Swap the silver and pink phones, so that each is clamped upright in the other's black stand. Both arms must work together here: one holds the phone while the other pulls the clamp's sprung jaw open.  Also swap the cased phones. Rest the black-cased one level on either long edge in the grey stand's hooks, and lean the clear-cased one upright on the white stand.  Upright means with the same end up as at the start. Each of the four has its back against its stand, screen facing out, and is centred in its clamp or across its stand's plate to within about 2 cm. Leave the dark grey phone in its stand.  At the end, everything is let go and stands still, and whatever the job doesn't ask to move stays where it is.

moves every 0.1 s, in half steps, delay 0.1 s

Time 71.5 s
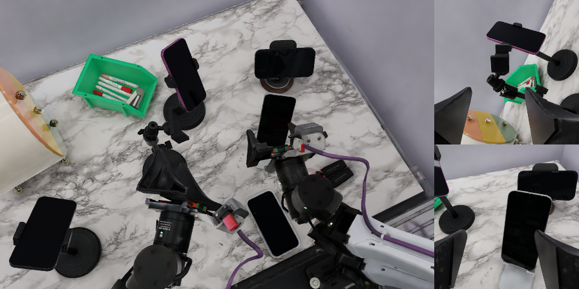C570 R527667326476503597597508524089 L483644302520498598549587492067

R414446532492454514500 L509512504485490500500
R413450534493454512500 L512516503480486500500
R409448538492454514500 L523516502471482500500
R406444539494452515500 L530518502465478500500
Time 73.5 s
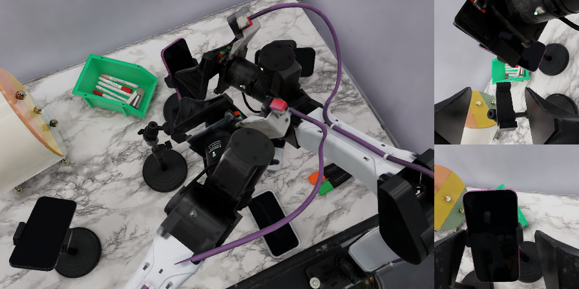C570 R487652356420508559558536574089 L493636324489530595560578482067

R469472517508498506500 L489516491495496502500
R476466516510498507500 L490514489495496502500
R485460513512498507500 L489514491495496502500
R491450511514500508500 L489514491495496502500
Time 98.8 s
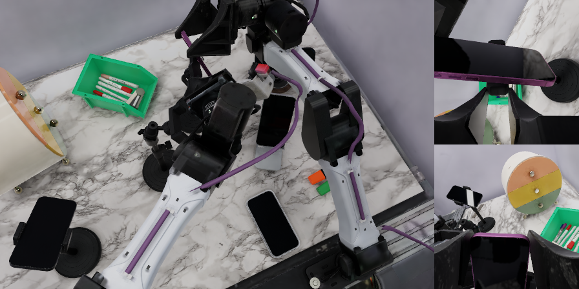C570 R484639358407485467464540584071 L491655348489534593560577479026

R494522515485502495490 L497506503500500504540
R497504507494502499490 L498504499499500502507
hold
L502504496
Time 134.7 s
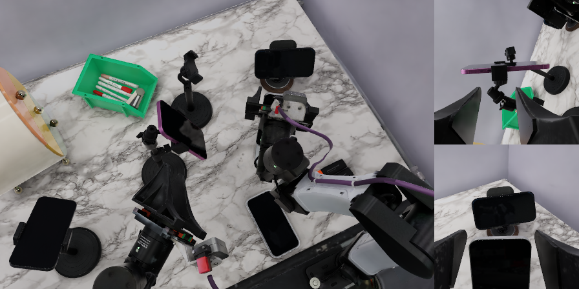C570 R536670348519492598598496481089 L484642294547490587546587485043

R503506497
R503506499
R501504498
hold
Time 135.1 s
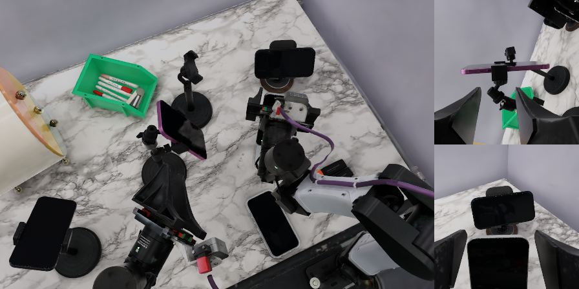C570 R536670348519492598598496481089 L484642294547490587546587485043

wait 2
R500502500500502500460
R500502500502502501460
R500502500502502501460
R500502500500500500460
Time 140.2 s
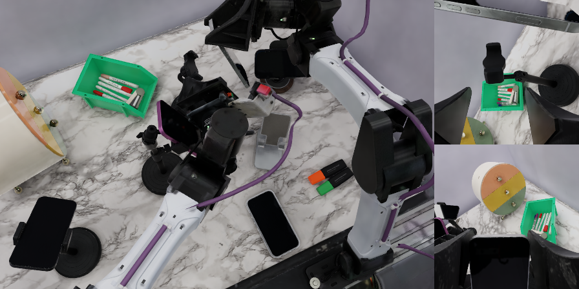C570 R494635363401490496492543590070 L493654344495522597559579485068

R462458463496448498490 L504476502507502494500
R467466466497456497490 L504478502506502496500
R475476472501470498490 L502484501
R484480478504484500490 L500486500
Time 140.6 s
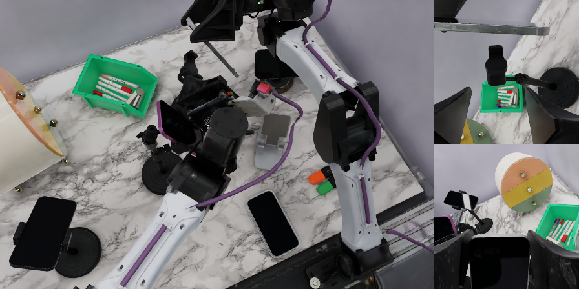C570 R486634363405490471469542585070 L493652344496521598561578486068

R484480476499494502490 L498488499
R485470480498500504490 L498490499
R485466485 L501490498
R488452482499504506490 L499492497
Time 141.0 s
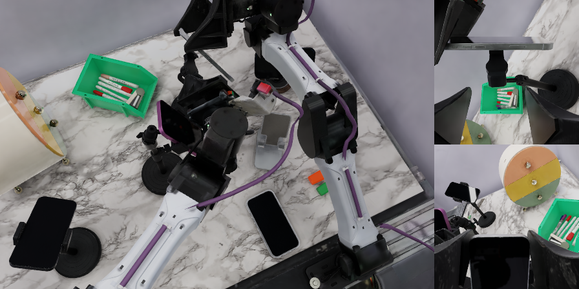C570 R482643361407492465466546582070 L494652344497520598561578486068

R494434480501504507490 L499492497
R498422479505506509490 L498492499
R500424485507504510490 L498492499
R502436490506504507490 L499492497
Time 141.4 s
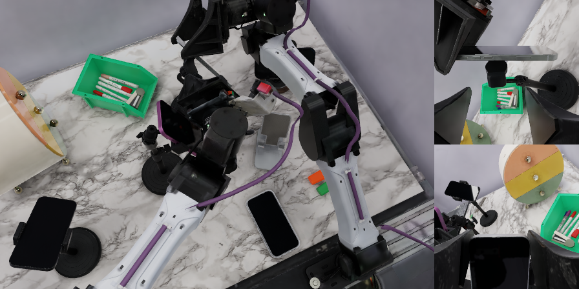C570 R481644359407493465466548581070 L494652344497520598561578486068

R506444496506504507490 L499494497
R507448499507504505490 L498494499
R507448499507504505490
R508448497507504505490
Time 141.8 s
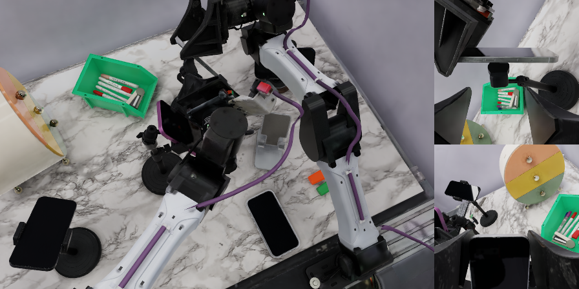C570 R480644359407493465466547581070 L494651344497520598561578486068

R508446497507504505490
R509446495505504504490
R509446495505504504490
R507444494502504505490
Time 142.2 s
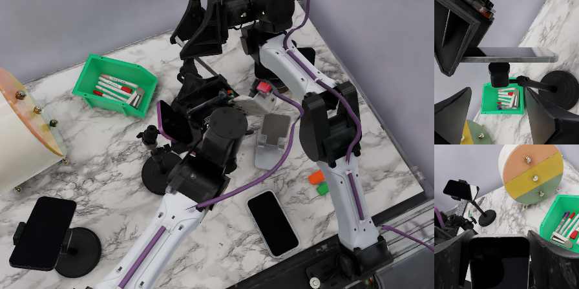C570 R480644360407493465466547582070 L494651344497519598562578487068

R508446492504502506490
R506450492504502506490
R502462495505502504490
R501474498503502503490 L500504500
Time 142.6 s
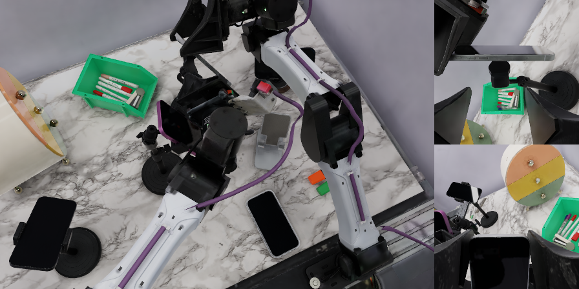C570 R481640359407493465465546582070 L494650344497519598562578487068

R500482500 L500504500
R498496504 L500504500
R497506507
R497508507
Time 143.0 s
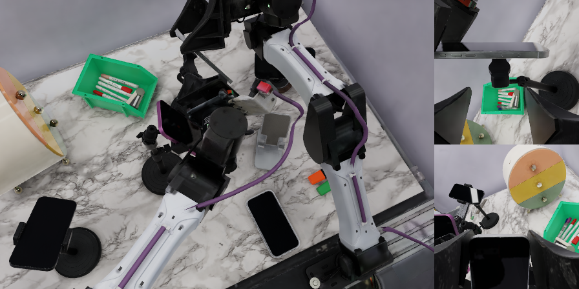C570 R481636358407493464465544583070 L494650344497519598562578487068

R497508507
R497510507
R497510507 L498504499
R498510505 L498504499
R498512505
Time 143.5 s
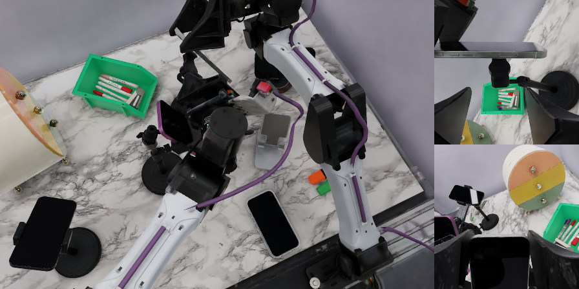C570 R481635358407492465465544583070 L494650344497519598562578487068

R498516505 L501504498
R498516505
R498514505
R498514504
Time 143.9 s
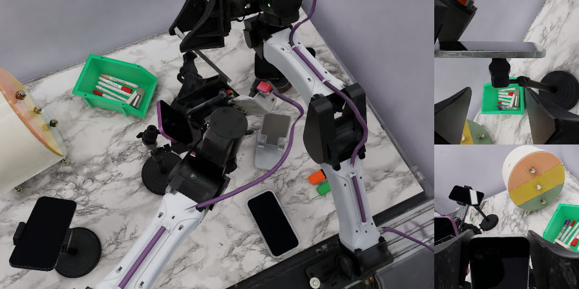C570 R481635358407492465465544583070 L494650344497519598561578487068

R498510504
R499504502
hold
hold
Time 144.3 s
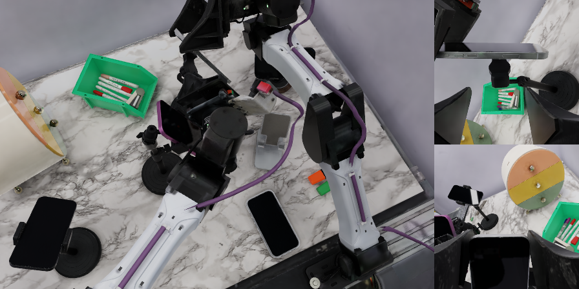C570 R481637359407492465465545582070 L494650344497519598561578487068

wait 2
L494508515497496501500
L491512526497494501500
L492512529497494501500
L494522534497494501500
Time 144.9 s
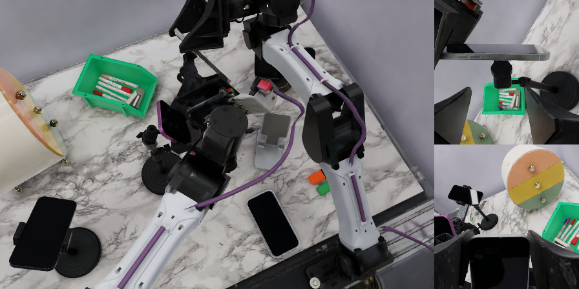C570 R481637359407492465465545582070 L494648345497518598562578487068

L492544534494494504500
L494552534491494505500
L496550533494494504500
L497540531497494503500
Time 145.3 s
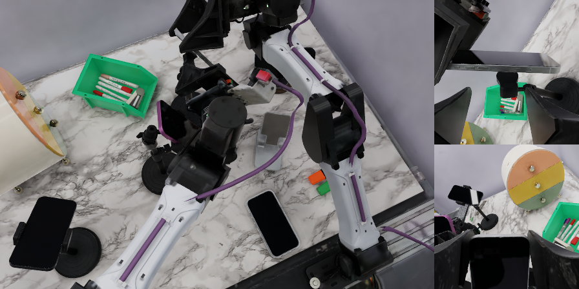C570 R481637359407492465465545582070 L493648349495518598562577489068

L496534524497494503500
L500528515497496501500
L503524508497498501500
L504526506
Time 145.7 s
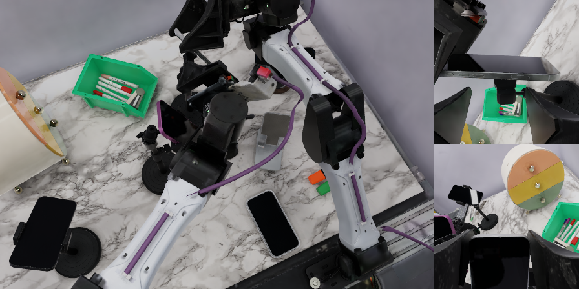C570 R481637359407492465465545582070 L494649350495517598563577489068

L503526508
L501526507
L501526507
L501526507
L501526507
L501526507
L501524507
L500516504
hold
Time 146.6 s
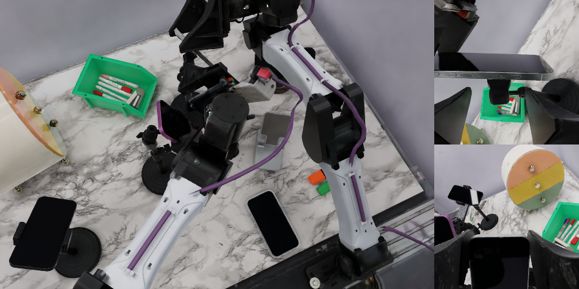C570 R481637359407492465465545582070 L494653351494519598562578488068

L499490502
L500486500
L500488500
L500492500
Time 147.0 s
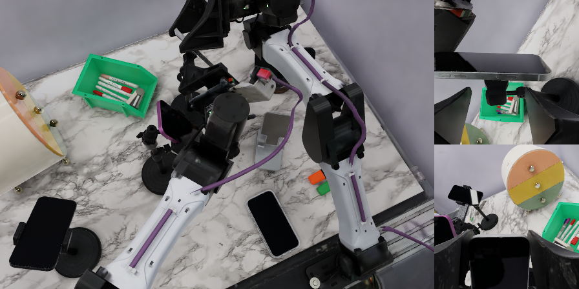C570 R481637359407492465465545582070 L494653351494519598562578488068

L500494500
L500494500
L500496500
L500496500
L500496500
L501496498
L501496498
L500496500
hold
L500496500
L501496498
hold
L500496500500500500460
L500498500500500500460
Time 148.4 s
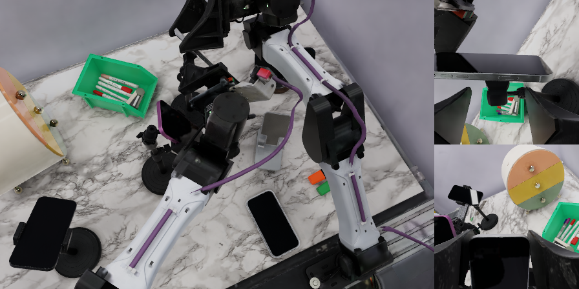C570 R481637359407492465465545582070 L494652351494519598562578489063

L500498500500500500460
L500498500500500500470
L501498498500500500474
L501500498500502500476
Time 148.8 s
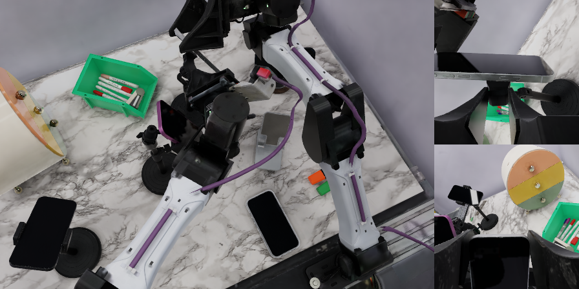C570 R481637359407492465465545582070 L493652351493519598562578489025

L501500498500502500476
L500500500500502500476
R492516494504496500490
R485526489506492501490
R485528489507492499490
R486532487505492498490
R486528483502492496490
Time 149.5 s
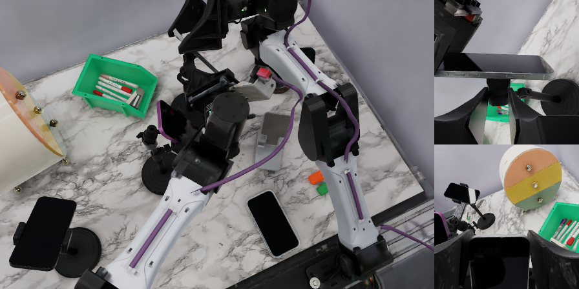C570 R480640360407491465465543583070 L493652351493519598562578489025

R487522481503492497490
R489524484502492496490
R489524491500494496490
R487518494500494496490
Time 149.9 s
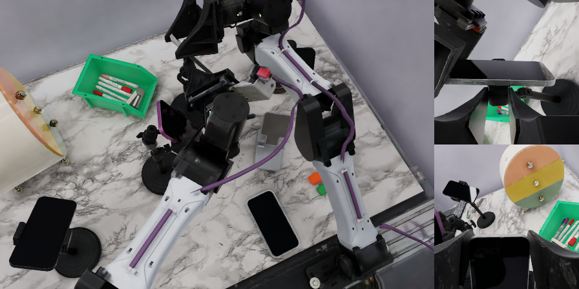C570 R478643359408491463463544582070 L493652351494518598562578489025

R489514495500496496490
R495510498
R501508498499500497490
R503506497
